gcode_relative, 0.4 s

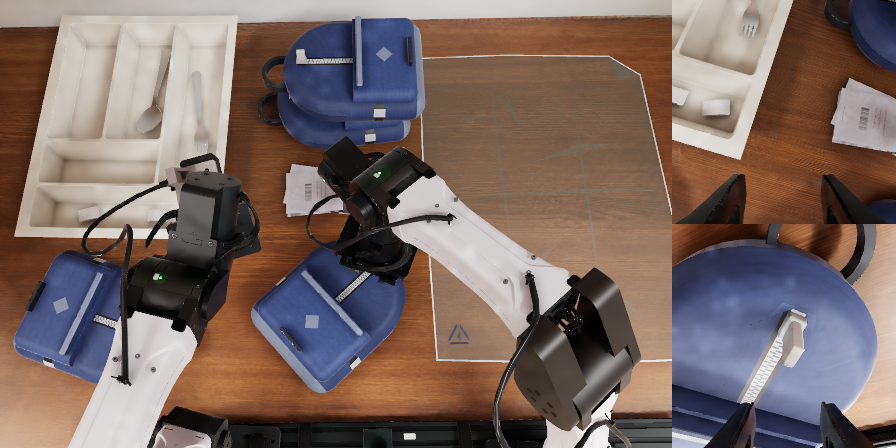R 258 28 107, -17 7 -98, -33 -94 -1, 33. L 306 234 187, 61 12 -78, 30 -95 9, 37. Camera 59 55 896, 32 3 -95, 5 -100 -2

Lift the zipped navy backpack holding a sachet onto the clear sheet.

T1 G91 G1 X-10.2 Y10.1 Z2.3 A-0.2 B-1.8 C11.8 S33.3
T2 G91 G1 X41.0 Y27.3 Z9.9 A3.1 B-4.0 C-7.8 S37.2
